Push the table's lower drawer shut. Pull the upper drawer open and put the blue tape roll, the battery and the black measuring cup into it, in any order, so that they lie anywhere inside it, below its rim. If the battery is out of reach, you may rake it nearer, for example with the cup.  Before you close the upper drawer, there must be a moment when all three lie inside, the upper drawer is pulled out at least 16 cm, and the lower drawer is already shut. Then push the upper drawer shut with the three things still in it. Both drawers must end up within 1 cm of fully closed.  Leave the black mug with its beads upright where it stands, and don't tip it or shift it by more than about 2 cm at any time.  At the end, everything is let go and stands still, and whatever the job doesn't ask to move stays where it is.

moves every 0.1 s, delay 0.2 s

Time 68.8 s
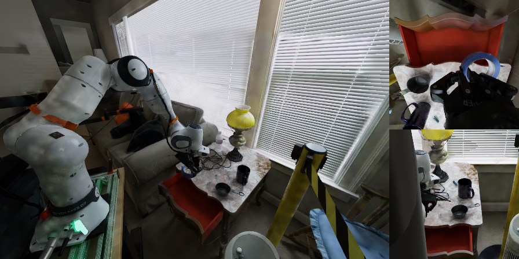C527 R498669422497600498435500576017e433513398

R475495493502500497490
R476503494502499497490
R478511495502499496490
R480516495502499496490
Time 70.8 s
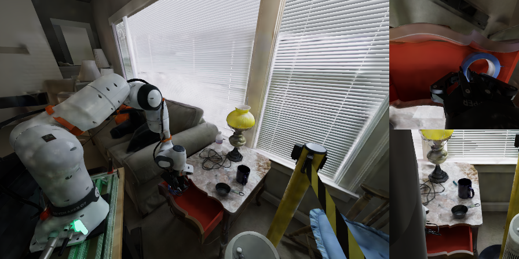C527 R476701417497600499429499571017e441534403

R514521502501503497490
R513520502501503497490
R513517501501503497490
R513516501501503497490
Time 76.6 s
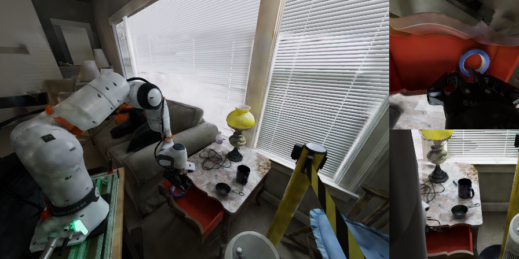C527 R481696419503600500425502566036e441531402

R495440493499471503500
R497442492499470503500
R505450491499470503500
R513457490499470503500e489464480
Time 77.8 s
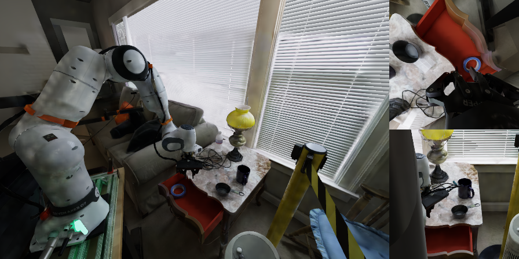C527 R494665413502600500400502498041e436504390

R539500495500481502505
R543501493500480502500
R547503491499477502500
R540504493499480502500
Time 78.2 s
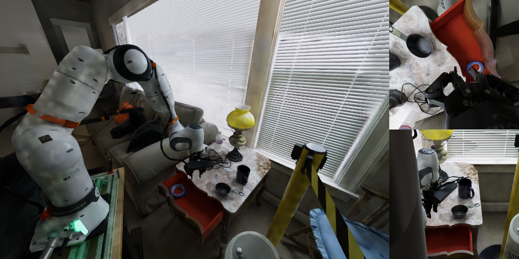C527 R504662411502600501402502479047e441505387

R544505492499479502506
R547505491499477502506
R540505493499481501500
R544505492499479501500
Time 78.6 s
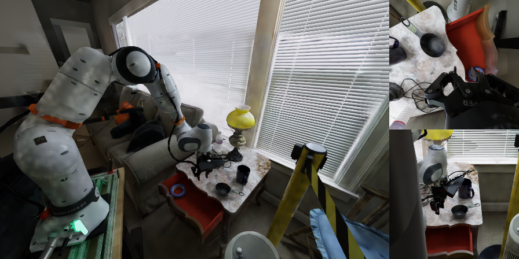C527 R514661408501600501408501461051e446506384

R547504492499477502500
R539505494500480502500
R544505493500479502506
R547506491500477502506e524524490
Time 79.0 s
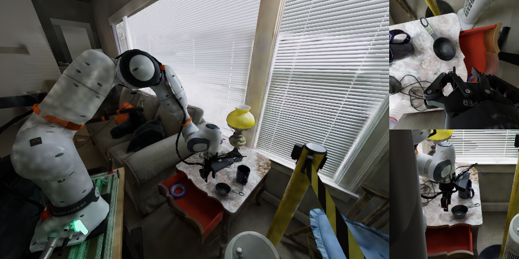C527 R525660405501600500417501444053e451509381

R540506493500481502500
R544508492499480501500
R546509491499478501500
R540510492499480501500
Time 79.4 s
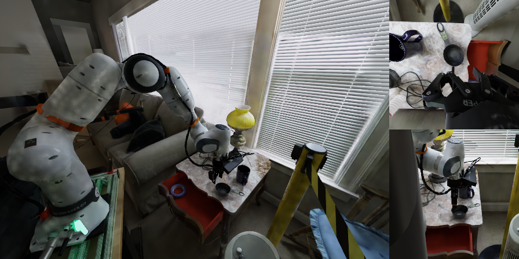C527 R535660403501600501428501430060e456512378

R540511492499481502500
R537511492499482502500
R535511493499483502500
R528510495500487501500
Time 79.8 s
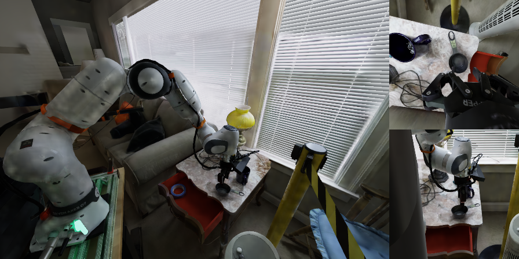C527 R545660401501600501442501419060e460517376

R524510495500489501500
R521509496500490502500
R520508496499490502500
R519508495499491502500
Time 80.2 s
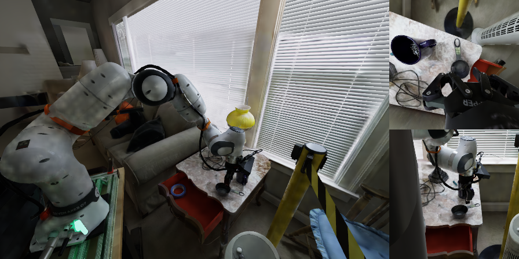C527 R552661399501600501451501413060e463521374

R517508495499492501500
R516508495499493501500
R515508495499493502500
R513507495500493502500
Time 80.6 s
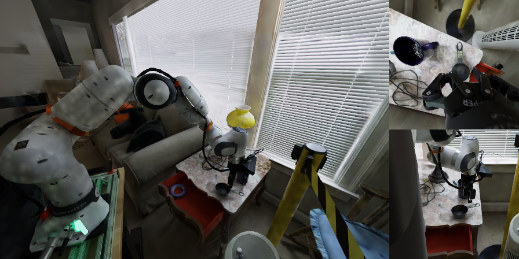C527 R555661399501600501457501410060e465524373

R513507495500494502500
R511506495500495502500
R509506495499496502500
R508506496499496501500
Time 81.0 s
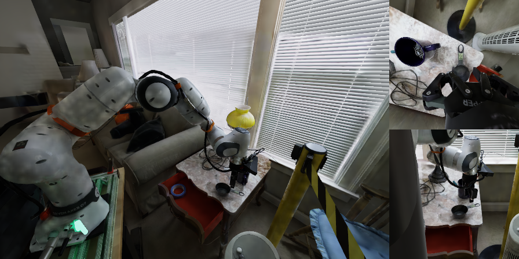C527 R557662399501600501460501408060e466525372

R507506496499497501500
R506506496499497501500
R506506496499497501500
R505506497
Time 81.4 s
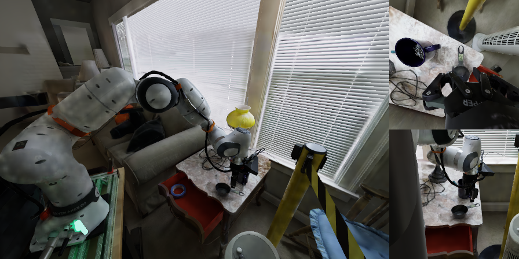C527 R558662399501600501461501408060e466526372

R504504498
R503502499
hold
hold
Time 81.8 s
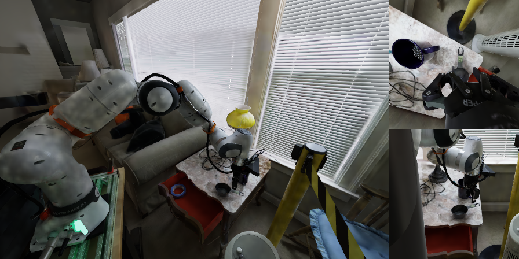C527 R559663397500600500463500407060e467528371

R499499501
hold
hold
R498499499
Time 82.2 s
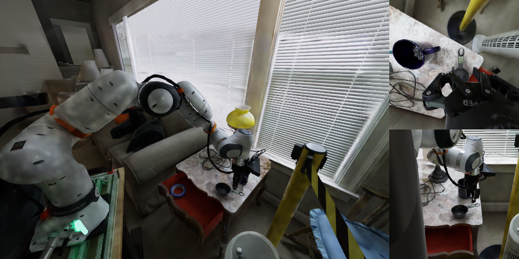C527 R560664398500600500463500407060e468528371

R498499499
R498499499
R498499499
R498499499
R498499499
R498499499
R498499499
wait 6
R503507499500499500500
R507517499500498500500
R509527499500497500500
R511534499500497500500
R513534499
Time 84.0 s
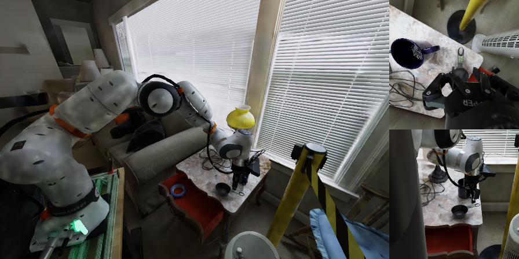C527 R559664397500600500464500407060e468529371

R514533501
R514529502
R514525503
R514522504502498498500e509526491
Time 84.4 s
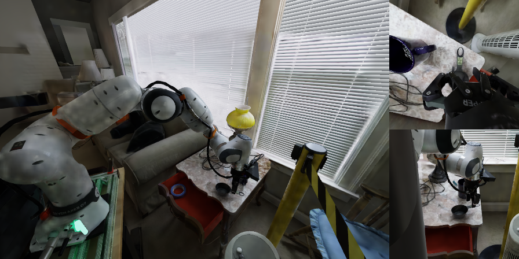C527 R558671396498600499465498406060e469534371

R513519504502499498500e509523490
R513518504502499498500
R513518503502501498500
R513517504502501498500
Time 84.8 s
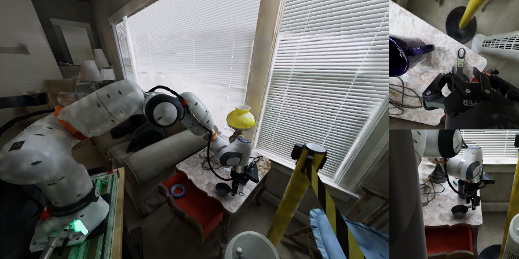C527 R559675396498600498467497406060e470537371

R512516505502502498500
R511515505502502498500
R511514505502502498500
R511512504502502498500
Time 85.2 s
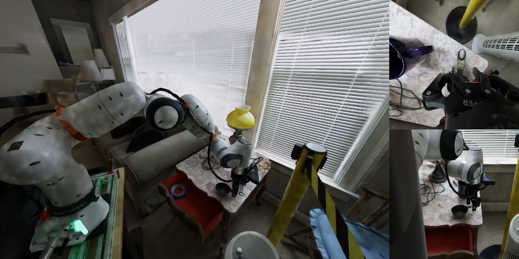C527 R559677396498600498468498405060e471539370

R511511504502502498500
R511510504502502498500
R511510504502502498500
R510509503502502498500
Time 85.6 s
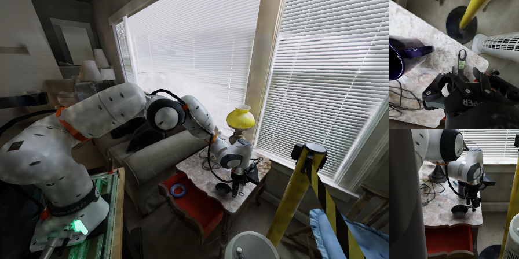C527 R559678396498600499468498405060e471540370

R508507502
R505504502
R503500502
R501498502
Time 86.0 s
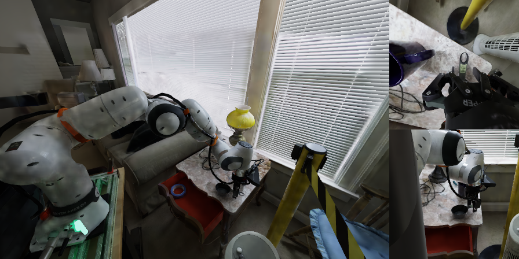C527 R562681397499600500466500406060e472543369

R499497501
R498498500
R497499499
R497499499
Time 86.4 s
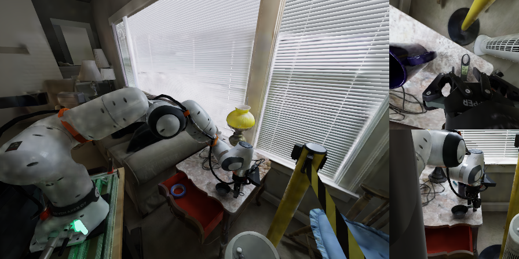C527 R563681397500600501466501406060e472544368

R497499499
R497499499
R497499499
R497499499
R497499499
R498498499
R498498499
R499498499
R499498499
R499497499
R499497500
R499498500499499500460
R500499500499499500460
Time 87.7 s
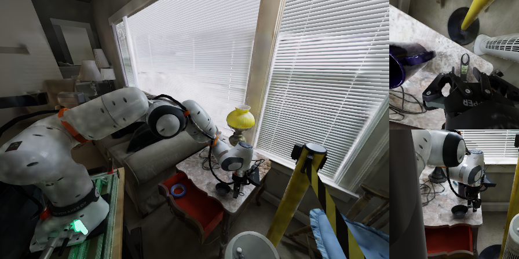C527 R562681397500600501466500406060e472544368

R500500499499500500460
R500500498500500500460
R500500498500500500463
R500500499500500500473
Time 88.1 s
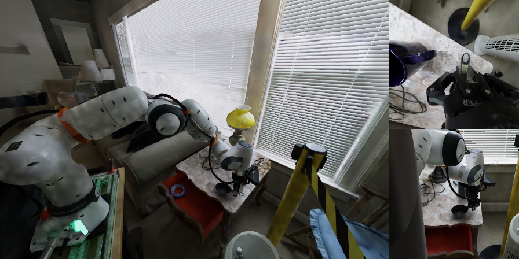C527 R562680397500600500467500406032e472544369

R501500500500500500479
R501500500500500500480
R500500500500500500480
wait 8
R500489501500502500490
R499478501500503500490
R495478502500511500490
R490482503500518500490
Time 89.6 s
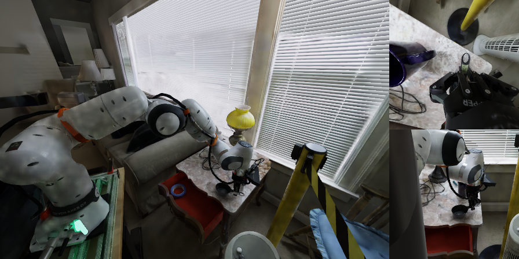C527 R562680397500600500466500406021e472543369

R485489504501523501490
R483496504501526501490
R483499504501527500490
R485500504501528500490
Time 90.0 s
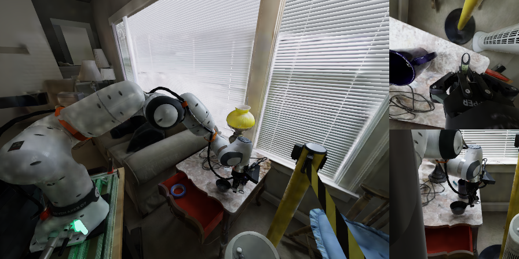C527 R560675398500600499452499413021e470538371

R486499505501528499490
R487498505501528499490
R488498506501528499490
R488498506501528499490
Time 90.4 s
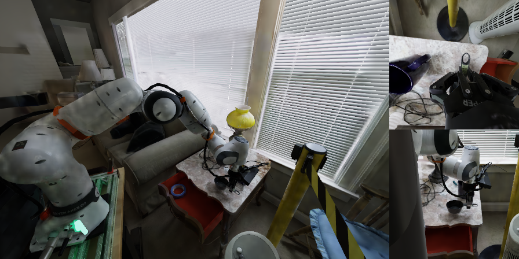C527 R556675399499600499430499429021e468535374

R488498506501528499490
R488498506501528499490
R488498506501528499490
R488498506501527498490
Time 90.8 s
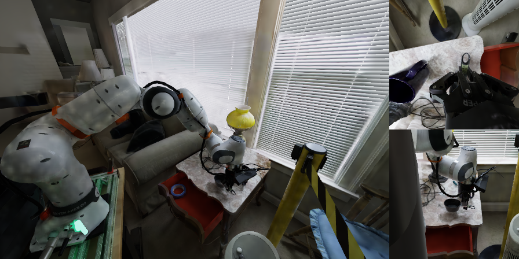C527 R552675400499600499413499451021e466533377

R489498506501527498490
R488498506500527498490
R488498506500528499490
R488498506501528499490
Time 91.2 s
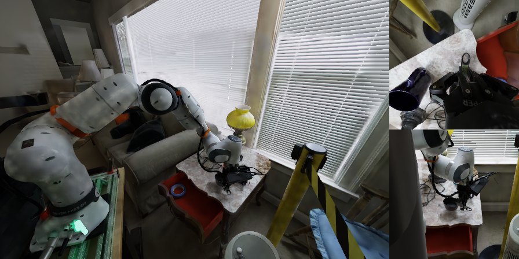C527 R548675401499600499403499477021e463532380

R489498507501528499490
R489499506501527498490e487496515
R489499506501527498490e487497515
R489499507501527498490
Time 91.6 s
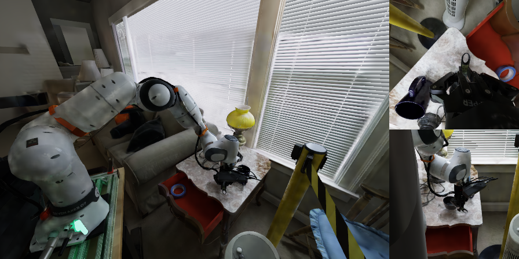C527 R544675402499600499400499505021e460530384

R489499508501527498490
R489499507501527499490
R489498507501528499490
R490498507500528499490
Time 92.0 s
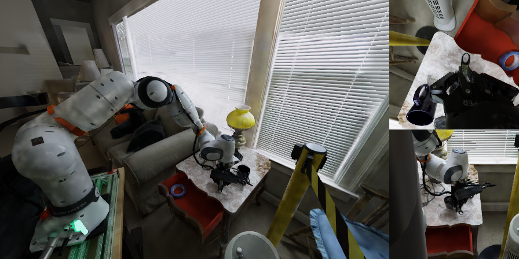C527 R540675403499600499405499532021e457530388

R489498507500527499490
R489499508501527499490
R488499508501527499490
R488499508501527499490
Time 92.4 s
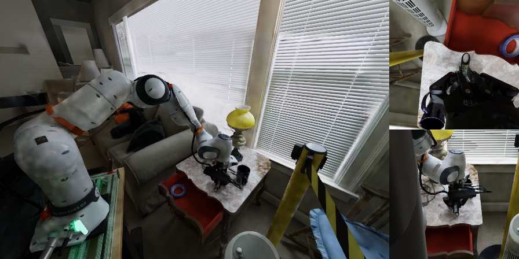C527 R537675404499600499418500557021e454529391

R489499508501527498490
R489498508501527498490
R489499508501527498490
R489499508500527499490
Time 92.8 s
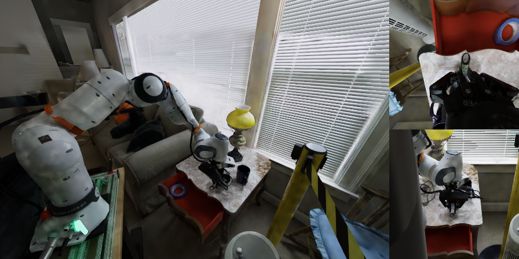C527 R533675406499600499437500577021e451528394

R489499508500527499490
R489499508501527499490
R489499508501525499490
R489499508501524499490e487500510
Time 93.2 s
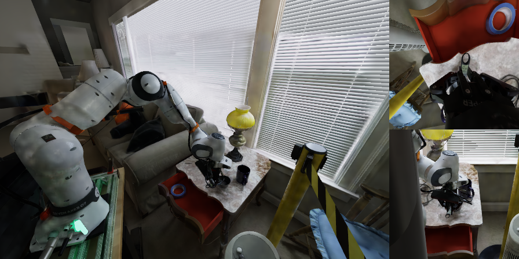C527 R529675407499600499460501592021e447528396

R492503507501520499490
R494507507501516499490
R496510506501511500490
R499512505501507500490
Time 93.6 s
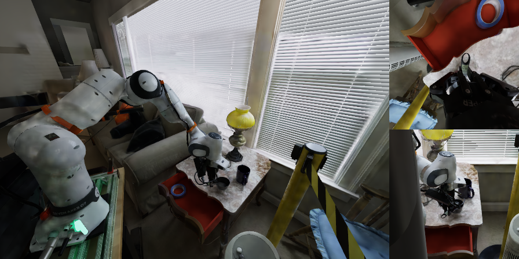C527 R526675408500600499483501598021e444527399

R502514504500504499490
R503517505
R503517505
R504517507
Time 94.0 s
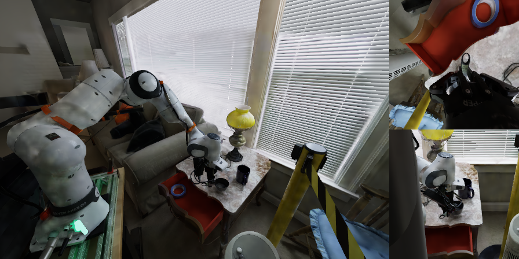C527 R524676408499600499490501600021e443528399

R505516508
R507514510
R507512510
R508511511
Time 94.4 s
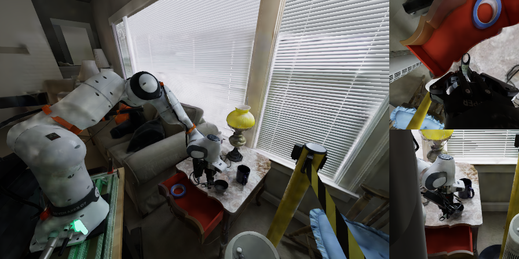C527 R523677407498600498491501600020e443529400

R508511510
R508511510
R506510508
R505508505
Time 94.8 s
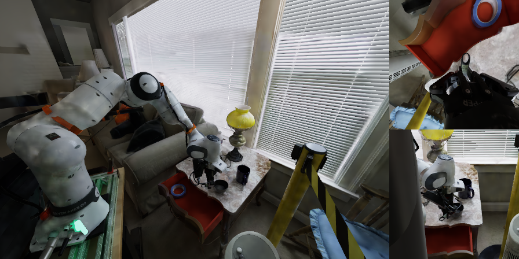C527 R524678408499600499491501600020e443530400

R504505502
R503501501
hold
hold
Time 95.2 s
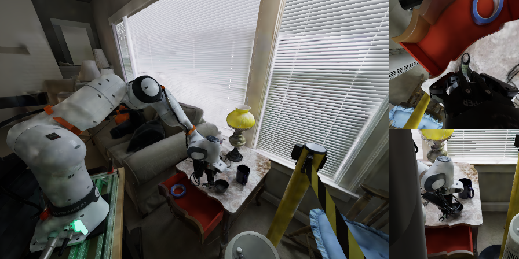C527 R525680409501600499491501600020e444532401

R498499499
R498499499
R497499500
R497499500
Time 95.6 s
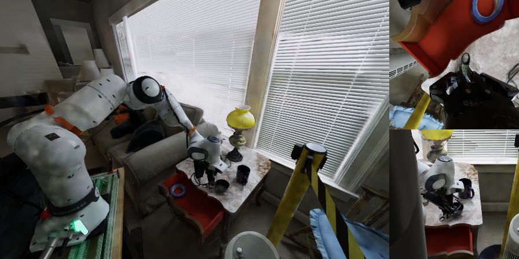C527 R526681409501600499491501600021e444533400

R497499500
R497499500
R497499500
R497499500
R497499500
R497499500
R497499500
R498499500
R498499500
R498499500
R498499499501499501518
R498499499500499501518
R499499499500499501518
R500498499500499500510
R502497499
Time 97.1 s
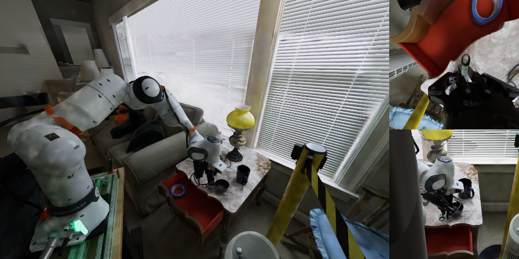C527 R525681409500600500491500600033e444532400

R502497499
R502497499
R502498499
hold
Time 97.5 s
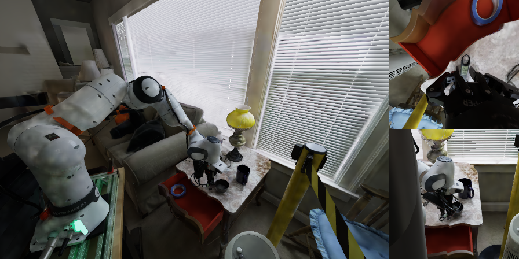C527 R525681410500600500490500600039e444532400

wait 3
R500490499
R500479499
R500465499500500500511
R498454500499500500511
